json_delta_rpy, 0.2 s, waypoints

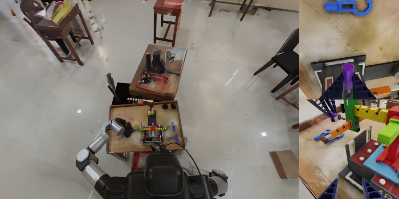R 317 9 104, 68 66 -32, 67 -73 -8, 35. L 437 177 123, 18 -27 -95, 98 0 19, 13. Camera 51 19 1338, 50 -1 -87, -4 -100 -2

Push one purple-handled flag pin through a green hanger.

{"right": {"position": {"x": 0.1, "y": 0.9, "z": 0.1}}, "left": {"position": {"x": -0.2, "y": -4.0, "z": 0.0}, "rotation": {"roll": -0.2, "pitch": 0.7, "yaw": -0.5}, "grip": 0.00}}
